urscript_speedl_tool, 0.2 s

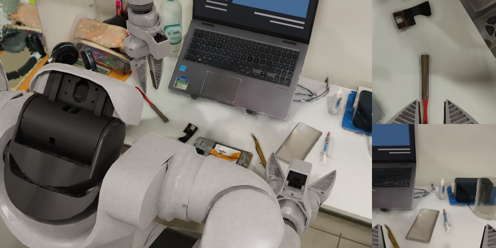R 245 825 679, 34 35 87, 93 1 -37, 119. L -99 919 1039, 3 100 -5, -83 -1 -56, 28. Camera 1009, 0 72 70, 100 0 0

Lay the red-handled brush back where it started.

speedl(in_tool([0.000, 0.000, 0.000, 0.00, 0.00, 0.00]), a=5) # right
rq_move(3) # right
speedl(in_tool([0.018, 0.015, -0.040, 0.00, 0.00, 0.00]), a=5) # left
rq_move(191) # left
